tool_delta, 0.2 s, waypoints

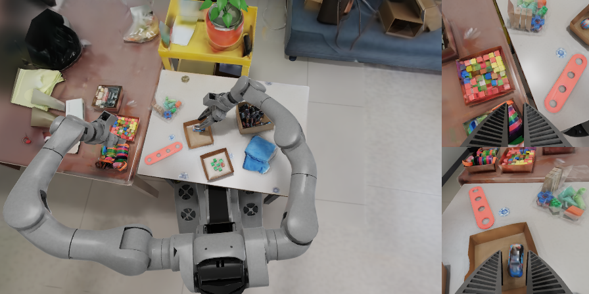R -113 1259 539, -63 76 -16, -5 16 99, 39. L -465 1178 422, 12 97 22, 88 0 -47, 23. Camera 1329, -1 95 31, 100 1 0

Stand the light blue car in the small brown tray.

R510502488499500500501 L500500500
